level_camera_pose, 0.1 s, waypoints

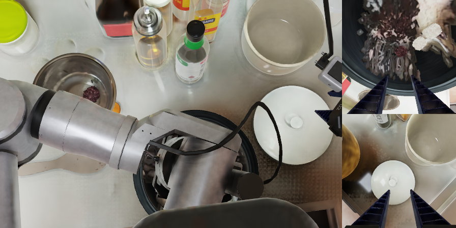R 290 802 173, -34 91 26, 61 0 80, 43. L -13 823 67, -15 98 11, -23 8 -97, 47. Camera 956, 0 98 19, 100 0 0
R572701293466591526561500580043 L497706267485598511477508403047

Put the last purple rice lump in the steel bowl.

R572701293467591526561500579044 L496716266477596512468504405048
